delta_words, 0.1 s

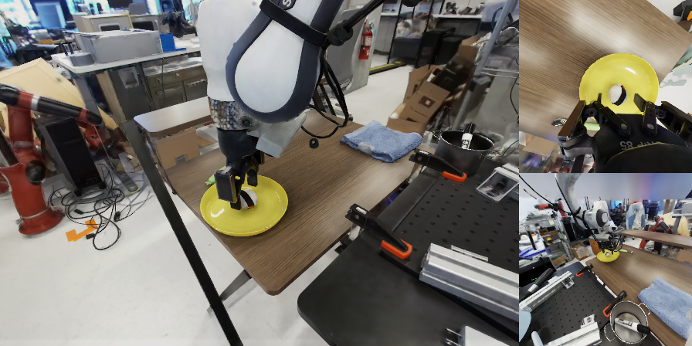R -44 343 406, 0 100 1, -40 1 -92, 75. Camera 379, -2 58 81, 100 4 0

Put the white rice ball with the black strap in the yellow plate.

R right 3 up 50 near 2 tipnear 1 open 12
